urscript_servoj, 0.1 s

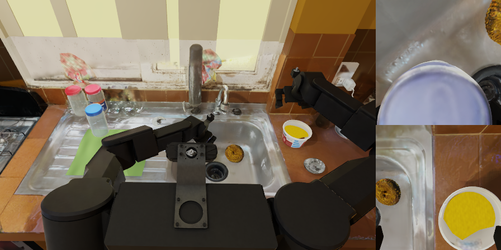R joints -88 59 85 -89 -86 -31 73, 532 -386 337, 38 -2 -92, -2 -100 1, 99. L joints 60 -7 -78 68 61 19 -61, 540 -57 113, 31 -26 -92, -63 -77 1, 87. Camera -185 6 907, 72 1 -69, 1 -100 1
servoj([-1.5433, 1.0337, 1.4809, -1.5599, -1.4989, -0.5451, 1.2682]) # right
rq_move(2) # right
servoj([1.0393, -0.1221, -1.3622, 1.1813, 1.0656, 0.3377, -1.0722]) # left
rq_move(32) # left

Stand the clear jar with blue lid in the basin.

rq_move(0) # right
servoj([1.0854, -0.1926, -1.3309, 1.3905, 1.0542, 0.4890, -1.1716]) # left
rq_move(28) # left
